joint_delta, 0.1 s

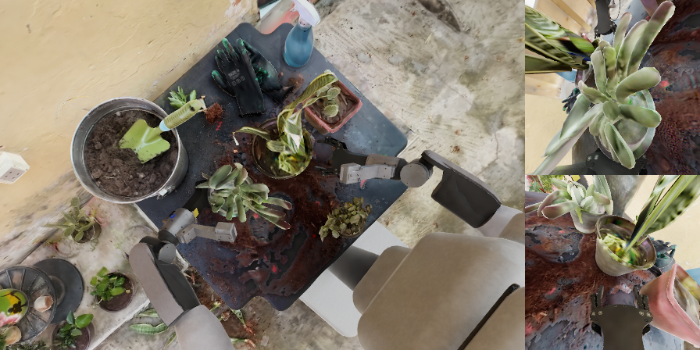R joints -45 9 4 -122 -28 8 26, 318 -173 47, 78 30 -55, 55 -74 37, 70. L joints -43 28 53 -46 25 -56 -38, 501 81 37, 12 -80 -59, -56 44 -71, 0. Camera 341 63 944, 8 -9 -99, -76 -64 0

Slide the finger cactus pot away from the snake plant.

L478477519522502459471500
